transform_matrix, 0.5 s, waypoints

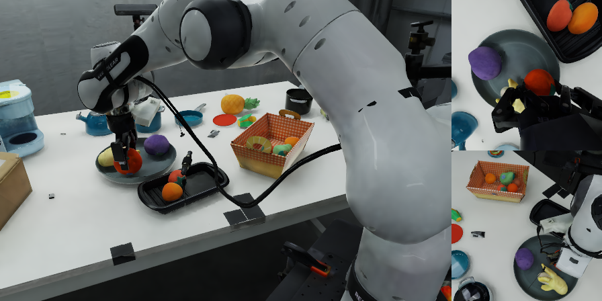R 746 -66 57, -2 -2 -100, -59 81 -1, 73. Camera -34 416 602, 56 -66 -50, -77 -64 0
matrix: -0.807 -0.591 -0.017 0.746 -0.590 0.807 -0.023 -0.066 0.028 -0.008 -1.000 0.057; gripper: 0.073

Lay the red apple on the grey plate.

matrix: -0.789 -0.614 -0.012 0.749 -0.614 0.789 0.004 -0.066 0.007 0.010 -1.000 0.050; gripper: 0.088
